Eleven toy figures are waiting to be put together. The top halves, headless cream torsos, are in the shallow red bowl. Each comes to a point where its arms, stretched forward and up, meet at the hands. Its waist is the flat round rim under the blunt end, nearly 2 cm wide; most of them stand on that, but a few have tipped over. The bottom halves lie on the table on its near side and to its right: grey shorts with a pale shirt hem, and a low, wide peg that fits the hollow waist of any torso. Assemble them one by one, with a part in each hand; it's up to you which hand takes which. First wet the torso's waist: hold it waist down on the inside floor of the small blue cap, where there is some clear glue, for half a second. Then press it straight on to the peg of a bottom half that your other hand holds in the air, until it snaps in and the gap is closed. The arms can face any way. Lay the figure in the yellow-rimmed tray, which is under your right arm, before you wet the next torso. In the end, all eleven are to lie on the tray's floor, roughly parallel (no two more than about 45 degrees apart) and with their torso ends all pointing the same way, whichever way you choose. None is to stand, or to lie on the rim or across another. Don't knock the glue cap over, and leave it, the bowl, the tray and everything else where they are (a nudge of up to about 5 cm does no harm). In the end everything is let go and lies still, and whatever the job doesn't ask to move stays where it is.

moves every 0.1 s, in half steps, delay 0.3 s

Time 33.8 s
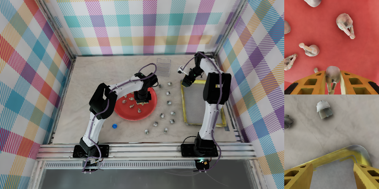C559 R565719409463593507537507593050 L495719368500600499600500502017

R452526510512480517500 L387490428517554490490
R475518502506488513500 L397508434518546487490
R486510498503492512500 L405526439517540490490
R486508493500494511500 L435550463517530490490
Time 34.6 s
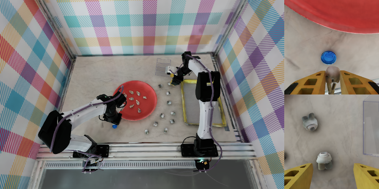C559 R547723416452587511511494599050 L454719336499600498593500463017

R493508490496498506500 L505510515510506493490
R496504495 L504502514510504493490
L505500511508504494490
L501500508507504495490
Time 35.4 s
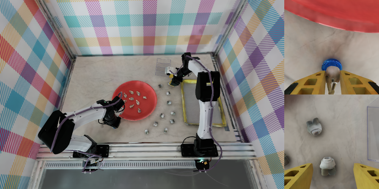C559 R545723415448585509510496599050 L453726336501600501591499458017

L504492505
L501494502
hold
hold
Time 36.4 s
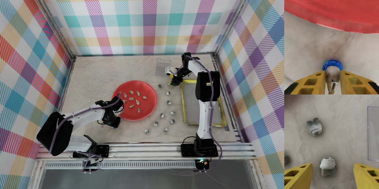C559 R545723415448585509510496599050 L453726336503600503591498458017

R504510481493480494500 L498512495495500502490
R505504482493488494500 L497514493493500505490
R505498487494492496500 L494518492492500506490
R505496491496496495500 L493522490488500507490
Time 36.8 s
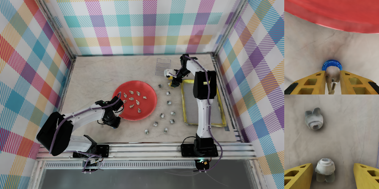C559 R545730415448586501497498600050 L453726336504600502591498458017

R503494492496496495500 L493522488488500507490
R503494492496498495500 L493520490490500507490
R504494494496498495500 L495514493493500505490
R504494494496498495500 L496512495495500504490
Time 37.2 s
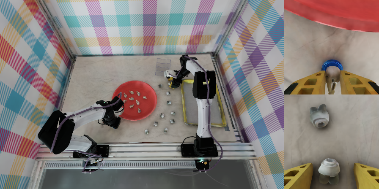C559 R545731414449586498494499600050 L453728335502600500591498458017

R502494495 L496510495495500504490
R502494495 L496510495495500504490
R501496497 L496510495495500504490
R500496500 L496510495495500504490
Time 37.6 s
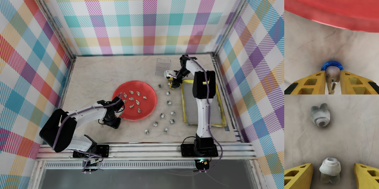C559 R545731414449586497493500600050 L453728335501600498591498458017

R499496503 L496508495
R499496503 L497504497
L497504497
L497504497
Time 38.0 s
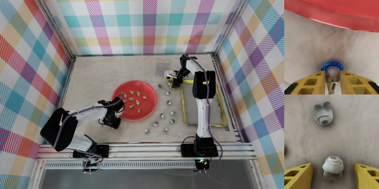C559 R546731413451587495493501600050 L453729335501600497591498458017

R499498503500500500460 L497504497
R499498503500500500460 L497504497
R500500500500500500468 L497504497
R501504497500500500478 L497504497
R500504496498500501478 L497504497
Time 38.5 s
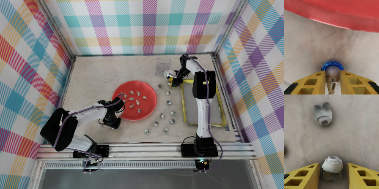C559 R546730413451587496493501600027 L453729335501600497591498458017

R500504496498500501478 L497504497
R498504496 L497504497
R498504496 L497504497
R498504496 L502492505505500498490
R500504496 L509478511512500493490
R499482503504500500490 L507464512512500493490
R497460508510500502490 L507448512510500493490
R484424483511508504490 L511432506500502496490
R471388460510514509490 L516418502490506498490
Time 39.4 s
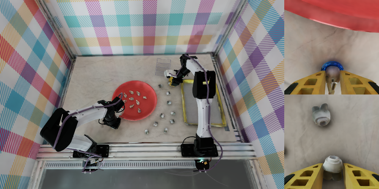C559 R546730414451587496493500600023 L453729335501600498591498458017

R439366442522540521490 L552414508476512485490
R406352450541564534490 L580418508464520472490
R378352462561574558490 L598430514454524466490
R363346497579576579490 L603436516451526463490
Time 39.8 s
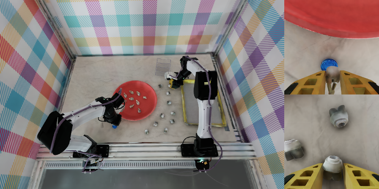C559 R545727406450587494496505600023 L456720338506600501590495457017

R371364491573572586490 L603434520454524461490
R378378456564570590490 L602430523456524460490
R392400414552570584490 L600428528461520461490
R401410395549570577490 L600428532466518463490
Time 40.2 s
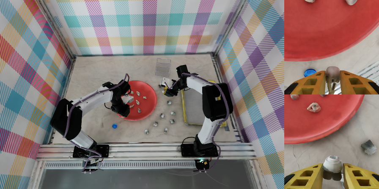C559 R531716388441578520523493597023 L472711346520596483583474451017

R413412407542560569490 L594436535474516466490
R426412426535550565490 L592440534482514469490
R441400471530538559490 L575462511485512476490
R453394508529530551490 L559480489486510484490
